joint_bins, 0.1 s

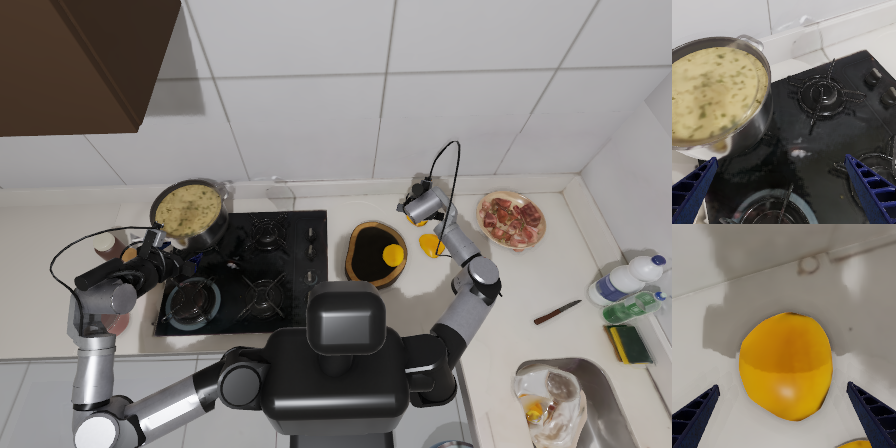R joints -73 -59 52 -71 -61 73 -42, 586 -333 45, 50 -15 -85, -29 -96 -1, 102. L joints 56 77 86 -114 122 62 111, 346 423 282, 75 -29 -59, -37 -93 -2, 103. Camera -128 -6 1214, 50 -1 -86, -3 -100 -1

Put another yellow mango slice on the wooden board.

128 132 129 137 129 124 124 253 128 128 128 128 128 128 128 255
